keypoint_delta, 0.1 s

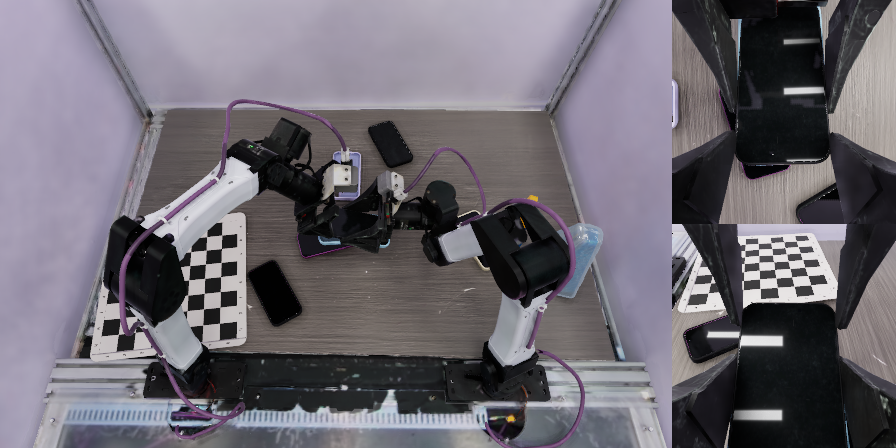R 3 812 467, -100 -3 2, 2 2 100, 75. L -28 785 468, 72 69 -4, -3 -3 -100, 71. Camera 956, -2 87 50, 100 2 0

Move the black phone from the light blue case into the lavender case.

R505503501501501539499500459 L493485497496507522493503490
